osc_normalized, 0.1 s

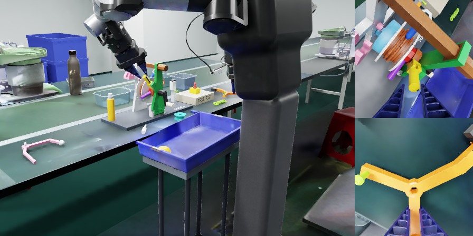R 373 -452 27, 1 -2 -100, 68 -74 2, 14. L 421 136 198, 2 -64 -77, -73 -53 43, 25. Camera -569 1004 473, 64 -69 -33, -73 -68 1

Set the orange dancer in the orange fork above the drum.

[-0.001, -0.001, -0.012, 0.000, 0.000, 0.000, 1.00, 0.000, 0.000, 0.000, 0.000, 0.000, 0.000, 0.51]
